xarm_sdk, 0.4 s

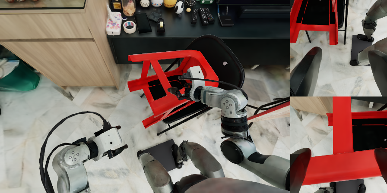R 378 -79 383, 62 22 -75, 3 -97 -26, 75. L 267 204 405, 12 -66 -74, -99 -10 -7, 59. Camera 210 140 888, 34 -13 -93, -34 -94 1
right.set_servo_cartesian([378.1, -79.3, 382.5, -161.0, -37.5, -10.0])
right.set_gripper_position(850)
left.set_servo_cartesian([267.0, 204.4, 404.8, -174.8, -41.8, -87.6])
left.set_gripper_position(661)

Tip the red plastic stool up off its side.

right.set_servo_cartesian([394.2, -72.2, 360.3, -161.5, -38.8, -9.5])
left.set_servo_cartesian([267.4, 205.2, 406.1, -174.6, -41.7, -87.6])
left.set_gripper_position(654)
